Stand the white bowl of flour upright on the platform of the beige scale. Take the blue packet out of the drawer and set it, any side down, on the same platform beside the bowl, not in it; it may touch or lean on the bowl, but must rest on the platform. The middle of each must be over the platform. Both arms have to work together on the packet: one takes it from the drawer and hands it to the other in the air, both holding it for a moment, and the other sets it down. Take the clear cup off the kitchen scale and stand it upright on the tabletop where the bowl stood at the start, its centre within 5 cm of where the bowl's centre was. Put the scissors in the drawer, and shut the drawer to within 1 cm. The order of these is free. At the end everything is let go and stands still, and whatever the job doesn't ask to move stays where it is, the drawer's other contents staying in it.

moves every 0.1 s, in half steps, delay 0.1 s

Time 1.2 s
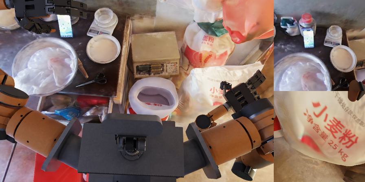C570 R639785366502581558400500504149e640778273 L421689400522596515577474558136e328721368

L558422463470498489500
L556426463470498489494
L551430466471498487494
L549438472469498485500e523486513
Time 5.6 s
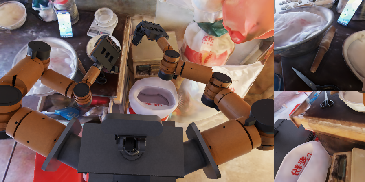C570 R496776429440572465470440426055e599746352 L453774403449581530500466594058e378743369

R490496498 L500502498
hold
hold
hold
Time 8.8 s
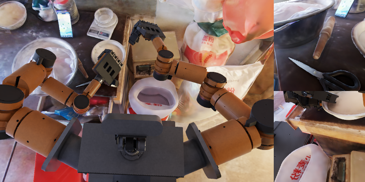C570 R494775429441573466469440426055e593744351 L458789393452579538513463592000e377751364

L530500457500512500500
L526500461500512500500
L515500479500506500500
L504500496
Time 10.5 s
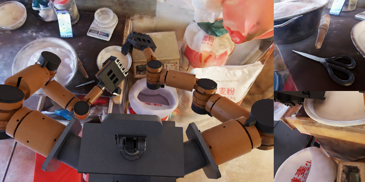C570 R484791419443574464466439429029e582745343 L463789385455579542520463591000e381752362

R500508500502500498481
R500506500500500500482
R498504500500500500493
R500500500500500500491
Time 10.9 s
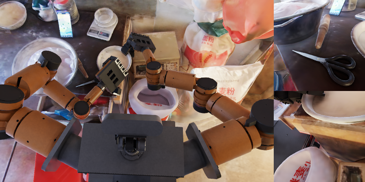C570 R484792419444574464466439428001e582745344 L463789385455579542520463591000e381752363

hold
hold
hold
hold
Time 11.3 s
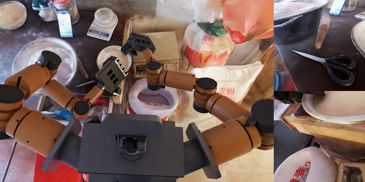C570 R484792419444574464466439428000e582745344 L463789385455579542520463591000e381751363

hold
R502496502 L500496502
R504490502 L502492502
R504484504 L504486504
R504482506 L504482504
R504482506 L504482504
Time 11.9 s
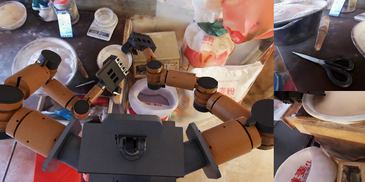C570 R484789420444574464466439428000e583744345 L464786386455579542520463591000e382750363

R504484504e509486516 L506484504
R502490502e507488512 L504492502
R502496502
hold
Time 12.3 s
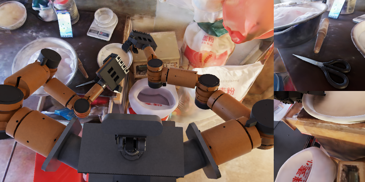C570 R485787420444574464466439428000e585742347 L464784386455579542520463591000e383749364

hold
R525498513498504500500 L519496515498504500500
R547496526498508498500 L539494530496508500500
R562494535498510498500 L550490542498508498500
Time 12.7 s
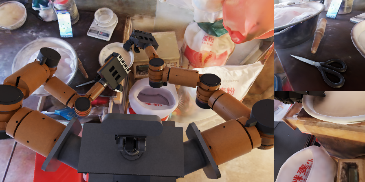C570 R490787423443574465464439430000e588743349 L469784389456580542523465591000e383747366

R568496539496510498500 L554490548498508498500
R568500539496510498500 L554494548496510498500
R568500539496510500500 L554496548496510496500
R570504539496510498500 L554500548498508498500e506504496
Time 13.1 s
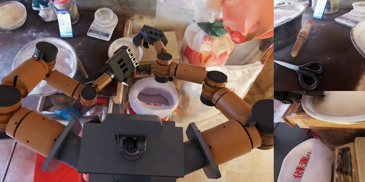C570 R505787431442574467458437434000e596743353 L481783399461582543530467590000e385742368

R572506539496510498500 L556502548498508498500e510512492
R568510537496510498500e528514501 L554510546496508496500
R564516535496510498500e522518497 L550512546496508498500
R557524530496508500500 L546520540498508498500
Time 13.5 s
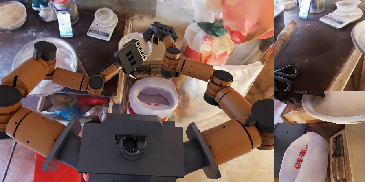C570 R520789439441574469452436440000e603745354 L493785409466583543535469588000e388743367

R555528530498508498500 L546526538498508498500e521520483
R547534526498508498500 L535532532e521526477
R539538522498506498500 L531538527498504498500
R535540516 L527540521
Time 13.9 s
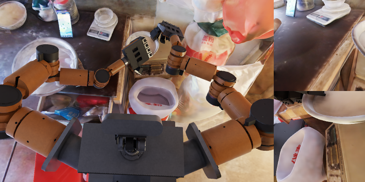C570 R530796445440574470448436443000e607748354 L502792416469585543539470587000e392745364

R531542515500504500500 L523542521500504500500
R525540513e497518486 L519536517
R520532509500504498500e493514488 L513530515
R514524505 L510522510500502500500
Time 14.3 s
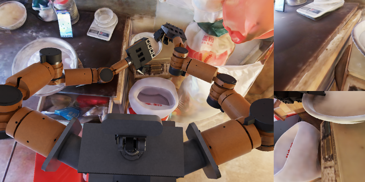C570 R535804447439574472447436445000e608750352 L507800420471585544541470586000e396747362

R508518506 L506516506
R508516504 L506514506e510506492
R508516504 L506514506e510504492
R504510502 L502510502
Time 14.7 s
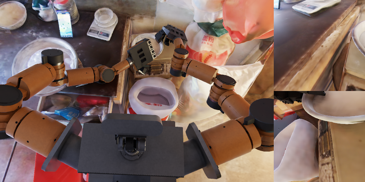C570 R537808448439575472446436445000e607751351 L508804421471585544541470586000e399747360

hold
R500500500500502500518 L500498500500502500518
R500500502500502500518 L500496500500502500518
R500498500500500500527 L500494502500500500527
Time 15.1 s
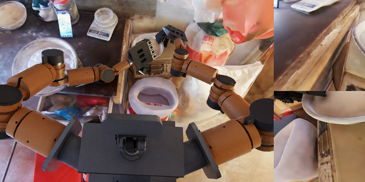C570 R537808449439575473446436445019e607751351 L508803421471585544542470585020e399747360

R500494500500500500516 L500492500500500500516
R502490502500500500520 L498490498500500500521
R502486504500500500514 L498488496500500500515
R502492504 L500494496500500500505
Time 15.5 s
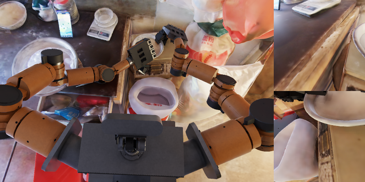C570 R537806449440575472446436445051e608751352 L508801421470584545542469585053e398748360

L500500498
hold
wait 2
R508476504500502500506 L498474494
R516452509502502500506 L493450486
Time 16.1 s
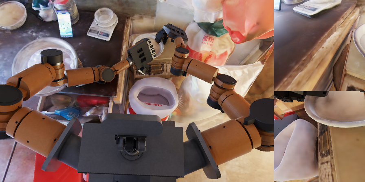C570 R538804449439575473445436446055e609751352 L507799421470584545542469585052e397747361

R515454517514510503500 L486442497498494498505
R513466519522520507500 L478438511500488498505
R508474508524518505506 L466444540500478500500
R500472502528516505506 L451452568500468502500
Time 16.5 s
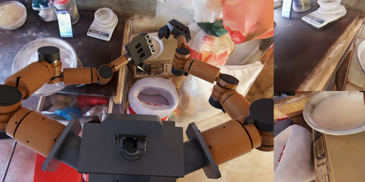C570 R541795453434575492442442443060e612752351 L501786425465584542533469589056e396745363

R483464475530508507505 L445462576498466502500e518494497
R470460447530500509500 L441470577496468502500e518502493
R467458425525492511500e528544463 L435478575494470500496
R468460413516484509500e536542462 L433480571496474502500
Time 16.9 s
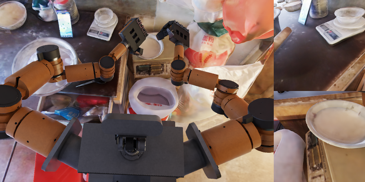C570 R535785443429570508445452432066e616759346 L488779441455584530510472595051e398743364

R478466409511478514507 L427480571496476502500
R486472407509474514507 L425480569496478500500e498504500
R498476414507470512505 L419484566496480500500e494514498
R502476418503468512500 L415492562492480496500
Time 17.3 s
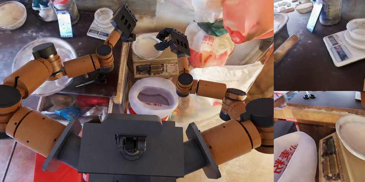C570 R531778423421562498465453419075e630765339 L471776457449584519494475597051e398741366

R511476427502470510500 L417496562494482498500
R511474429504468510500 L415498562494484498500e484504505
R513474427506468508508 L430502547496490498496e490514498
R515474425506468506508 L445508534496492496500
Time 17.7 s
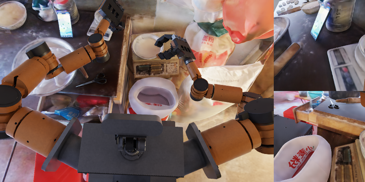C570 R532771406419555479491454412081e648763334 L454775469448585509483479596046e394741367

R512476417508468506506 L471502519
R512482411510470504500 L494498504
R509492424508478502500 Le514514489
R505498440508486500500e527502469 Le517516487
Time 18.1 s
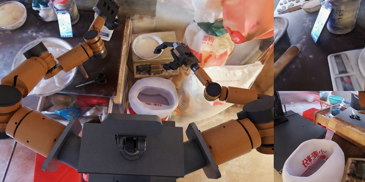C570 R534767388423554465512460409088e661759329 L450775472448585508481480596046e393742367

R503500468504492500500e511506479
R502500494
hold
hold
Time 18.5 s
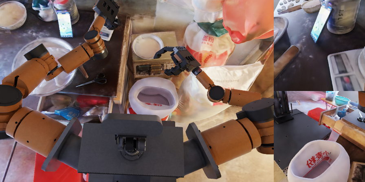C570 R534767383425555464516461409088e664759326 L450776471449586507481480596046e394743366

hold
hold
hold
hold
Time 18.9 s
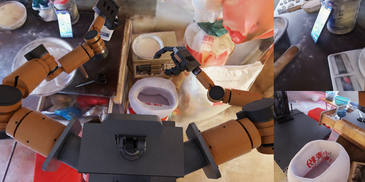C570 R534767383425555464516461409088e664759326 L450776471449586507481480596046e395743366

L498518504496500502500
L498538508494502502500
L498538510494502500500
L496538510
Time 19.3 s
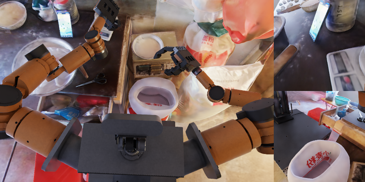C570 R534767383425555464516461409088e664759326 L450782473448585505482484597046e397743365

L496532510e521510487
L496530510e521510487
L498522504498500498481
L498510500498500500481
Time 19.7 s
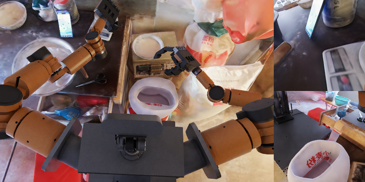C570 R534767383425555464516461409088e664759326 L449788475448586504482484597026e399744364

L500506500500500500485
L500504500500500500485
L498504500500500500495
L500502500500500500492
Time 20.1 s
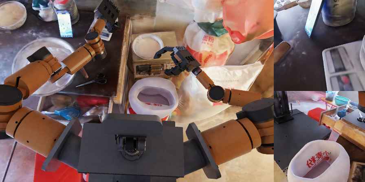C570 R534767383425555464516461409088e664759326 L449789475448586504483484597001e399744364

hold
hold
hold
hold
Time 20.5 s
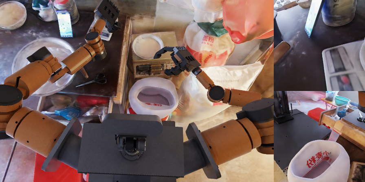C570 R534767383425555464516461409088e664759326 L449789475448585504482484597000e399744364

hold
L500480494
L497462488
L499460486
L499462488e500510496
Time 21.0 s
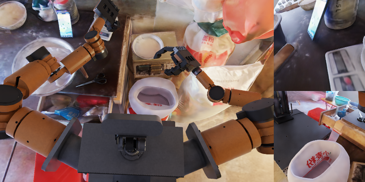C570 R534767383425555464516461409088e664759326 L449782473448585504482485597000e398745364

L500478494e508510492
hold
hold
hold
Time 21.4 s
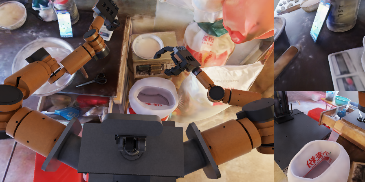C570 R534767383425555464516461409088e664759326 L449780472448586504482485597000e398747363

L503492468498498502500
L505486434496496502500
L516484411494490502500
L524484399490484506500e560524451
L531492395494480506500e575522441
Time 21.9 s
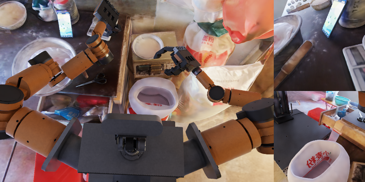C570 R534767383425555464516461409088e664759326 L450776457445584497476487596000e400750359

L531504391498474504500
L525514391504476504500
L519522395508478500500
L510542403510482500500
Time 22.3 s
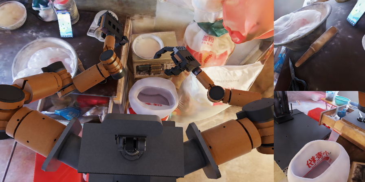C570 R534767383425555464516461409088e664759326 L456778430446583487456485589000e412755345

L506558412512486499500
L497558442508490500500e487522479
L495554470502496502500e484512497
L493538486
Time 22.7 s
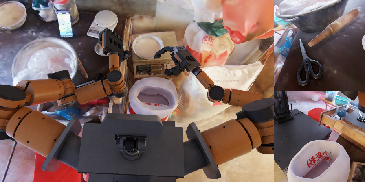C570 R534767383425555464516461409088e664759326 L456790417447584488449480584000e412761338

L496532490
L498524494
L498518496
L498508498502498500514e497494512
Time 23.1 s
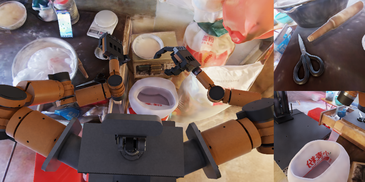C570 R534767383425555464516461409088e664759326 L455796416447584488449480584000e410762337

L498502500500498500512e497494512
L500498502500500502507
hold
hold
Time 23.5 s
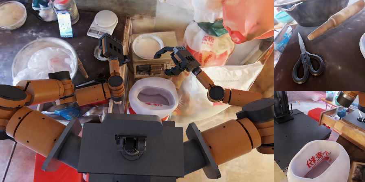C570 R534767383425555464516461409088e664759326 L455796415447584488449479583014e410762338

hold
hold
L500498500500500500517
L500496500500500500517
L500494500500500500516
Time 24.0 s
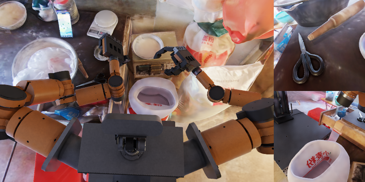C570 R534767383425555464516461409088e664759326 L455796415447584488449479583031e410761339

L500490500500500500511
L500494500e495494514
Le495494514
hold
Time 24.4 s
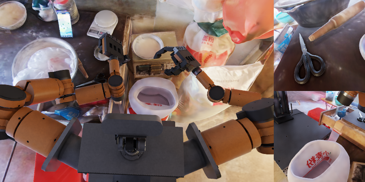C570 R534767383425555464516461409088e664759326 L455795415447584488448479583041e410761340

hold
hold
L504476492500500500505
L509452482502500500505
L516444457510502498500
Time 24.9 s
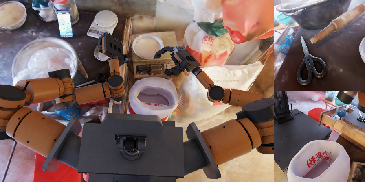C570 R534767383425555464516461409088e664759326 L456789413446584488448479583046e410761339

L519442437518504495500
L518456417524506495500
L516470405528506493500
L507482396526508491500e484526463
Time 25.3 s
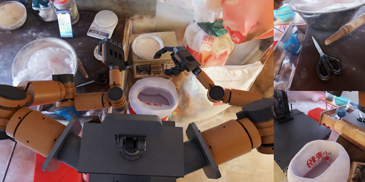C570 R534767383425555464516461409088e664759326 L459779396450587505450466580046e410764333

L501494394524508491500e482528461
L491502396519508487500
L481510395515508485500
L472520399509504482500
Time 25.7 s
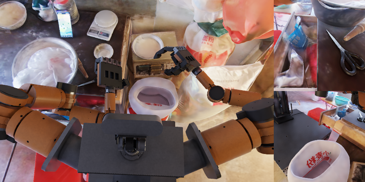C570 R534767383425555464516461409088e664759326 L457778373460589522450459576046e405770324

L466528405503504480500
L458536408497504478500e445536430
L454542412491502476500e434536421
L452548418483500475506
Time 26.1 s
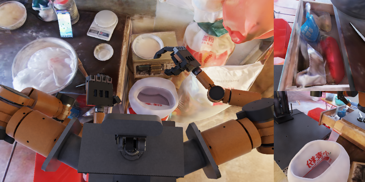C570 R534767383425555464516461409088e664759326 L449785353478595522445469578045e395777312

L457546430479500475506
L459542440477496475509
L460540446475494475508e435510431
L450540448477492477511e419506425
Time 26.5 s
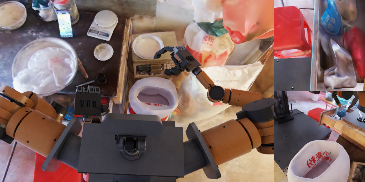C570 R534767383425555464516461409088e664759326 L440794340498600505440495580059e381780301

L433544443477490477509
L423534439485496483511
L415524438494502490509e388484457
L415516436502512500510e384474453
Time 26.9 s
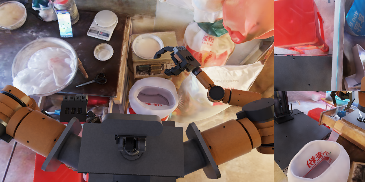C570 R534767383425555464516461409088e664759326 L427801329512599494437512577076e365780292

L413512434506516510508
L413516436509518516510
L415520438511522518508
L428518451509518518507e419456474
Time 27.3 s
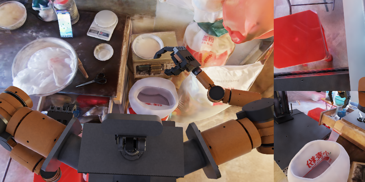C570 R534767383425555464516461409088e664759326 L406805313503600500448502586093e342773286

L442512462507514516505e432456467
L467508479504506508500
L494502496
hold
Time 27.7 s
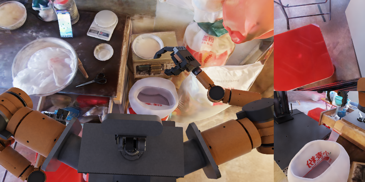C570 R534767383425555464516461409088e664759326 L399806309497600503453495588097e333768282

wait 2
L493504488504494496500
L487508477508488492500
L489530484504492496500
L496552494e497484468
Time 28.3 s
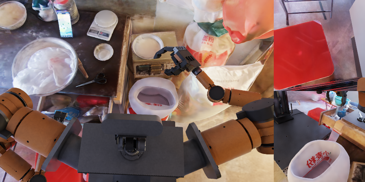C570 R534767383425555464516461409088e664759326 L397810306501600506448495586097e334767278

L498552500e495484466
L494548500
L498544500
L500538500
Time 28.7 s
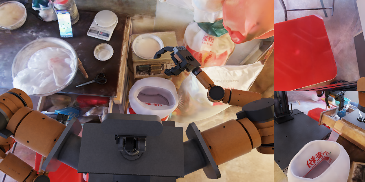C570 R534767383425555464516461409088e664759326 L397820306501600506448495585097e335766274

L500530500e507496482
L500522502e503494480
L504514510
L515504517
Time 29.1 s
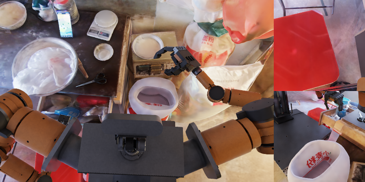C570 R534767383425555464516461409087e664759326 L398826306500600506448495586097e336766273

L519500521
L519500523
L509472512
L500444500
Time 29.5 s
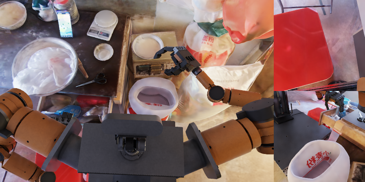C570 R534767383425555464516461409088e664759326 L401823310500600507448494585097e336766274

L498422500500498498500
L498408504500496498500e477476479
L497430526496482498500e497484472
L492454546492470500500
